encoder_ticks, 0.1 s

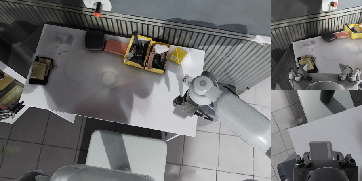R joints 62 32 -106 114 4 21 -69, 376 -235 75, -3 3 -100, 31 95 2, 61. L joints 133 -50 -112 -123 -52 34 49, 294 448 210, 76 -31 -57, -38 -93 0, 89. Camera 143 -63 1113, 27 4 -96, 16 -99 0
2756,2412,847,3349,2091,2291,1266,61,3566,1484,777,645,1461,2434,2605,89

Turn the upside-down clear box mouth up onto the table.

2764,2398,831,3347,2153,2272,1268,50,3566,1484,777,645,1461,2434,2605,89
